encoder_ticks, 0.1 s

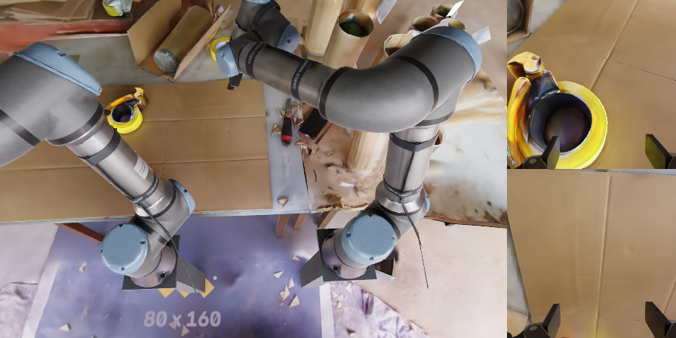R joints -53 -111 -90 -58 107 124, 565 46 196, -2 34 -94, -100 -7 0, 87. L joints -37 -107 -113 -72 56 125, 490 483 82, 27 -58 -77, -91 -42 0, 88. Camera -159 -20 928, 45 -1 -89, -4 -100 -1
1442,790,1024,1384,3263,3461,87,1629,830,762,1234,2679,3466,88

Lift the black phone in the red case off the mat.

1442,796,993,1410,3233,3430,87,1629,830,762,1235,2679,3467,88
